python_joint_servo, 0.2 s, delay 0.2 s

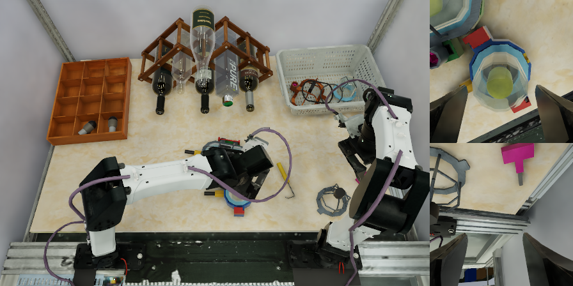R joints -19 89 73 -75 10 -40, 205 -436 131, -10 -14 -99, 35 -93 10, 63. L joints -68 108 84 -43 -17 -34, 187 -75 92, 41 -25 -87, -51 -86 1, 78. Camera -153 -37 957, 48 4 -87, 0 -100 -4
right.servo_j([-0.333, 1.555, 1.269, -1.314, 0.173, -0.701])
right.gripper.move(0.063)
left.servo_j([-1.195, 1.886, 1.475, -0.747, -0.305, -0.592])
left.gripper.move(0.078)

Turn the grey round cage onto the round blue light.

right.servo_j([-0.381, 1.232, 1.074, -1.206, -0.005, -0.526])
right.gripper.move(0.059)
left.servo_j([-1.182, 1.745, 1.445, -0.710, -0.257, -0.459])
